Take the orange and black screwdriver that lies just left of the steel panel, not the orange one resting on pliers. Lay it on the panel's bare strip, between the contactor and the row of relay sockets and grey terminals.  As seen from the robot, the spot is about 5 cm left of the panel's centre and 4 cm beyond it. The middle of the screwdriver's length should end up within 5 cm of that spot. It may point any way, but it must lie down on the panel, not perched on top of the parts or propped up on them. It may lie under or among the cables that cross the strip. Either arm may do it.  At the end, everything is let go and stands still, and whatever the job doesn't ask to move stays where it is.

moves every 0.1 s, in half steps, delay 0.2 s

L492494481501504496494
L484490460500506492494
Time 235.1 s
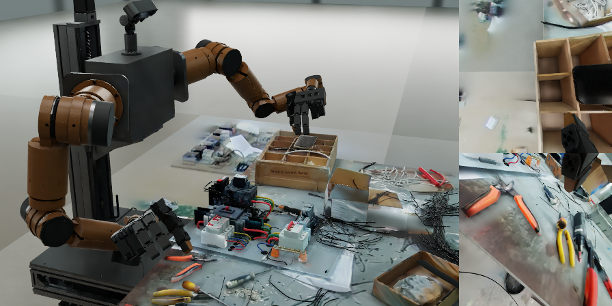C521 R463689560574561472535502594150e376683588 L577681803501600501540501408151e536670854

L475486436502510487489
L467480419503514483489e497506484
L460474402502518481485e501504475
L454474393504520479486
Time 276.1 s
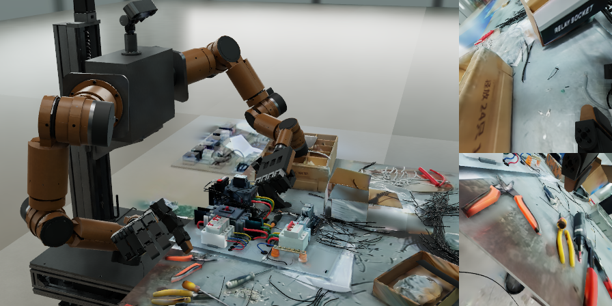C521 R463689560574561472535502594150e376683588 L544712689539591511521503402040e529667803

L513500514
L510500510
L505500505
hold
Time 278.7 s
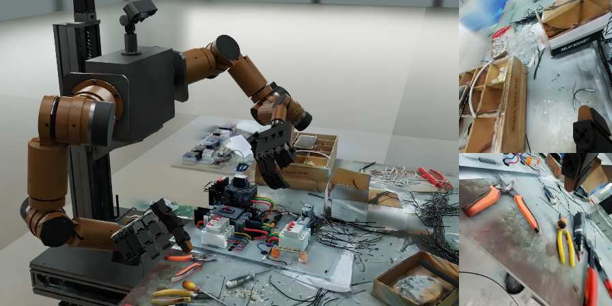C521 R463689560574561472535502594150e376683588 L540689687531594516536504407061e535662803

hold
hold
hold
hold
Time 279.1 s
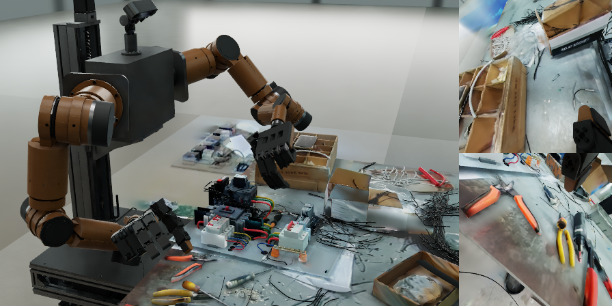C521 R463689560574561472535502594150e376683588 L540689687531594516536504407061e535662803

done
